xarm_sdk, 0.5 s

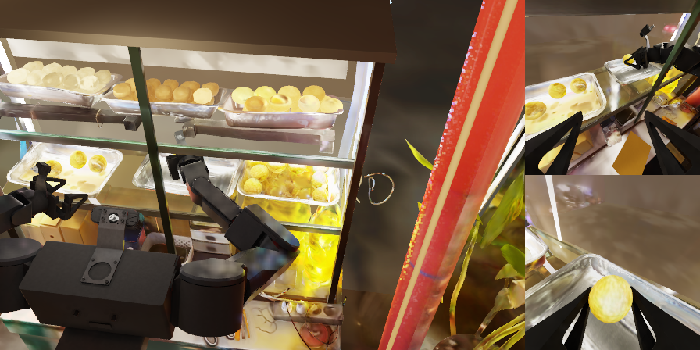R 591 36 58, 79 47 -39, 52 -85 2, 54. L 355 259 123, 82 -46 -35, -49 -87 0, 89. Camera -482 -360 1036, 72 10 -69, 13 -99 0
right.set_servo_cartesian([591.3, 36.4, 58.4, 176.4, -67.1, 34.7])
right.set_gripper_position(459)
left.set_servo_cartesian([355.0, 259.4, 122.8, -179.9, -69.6, -29.3])
left.set_gripper_position(757)

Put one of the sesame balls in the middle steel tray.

right.set_servo_cartesian([597.6, 51.5, 36.5, 179.1, -58.7, 30.9])
right.set_gripper_position(433)
left.set_servo_cartesian([355.0, 259.6, 122.6, -179.9, -69.6, -29.2])
left.set_gripper_position(768)
